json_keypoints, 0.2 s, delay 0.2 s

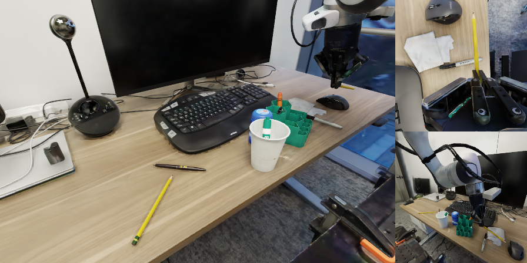R 576 -182 145, -5 -27 -96, -100 -4 6, 7. Camera 256 442 370, 74 -39 -54, -49 -87 -4
{"arm": {"points": [581.8, -149.3, 260.3, 589.6, -181.2, 144.1, 563.1, -182.2, 145.6]}}

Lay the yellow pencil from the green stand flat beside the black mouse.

{"arm": {"points": [567.5, -202.4, 168.8, 578.9, -262.0, 64.8, 558.5, -262.5, 64.8]}}
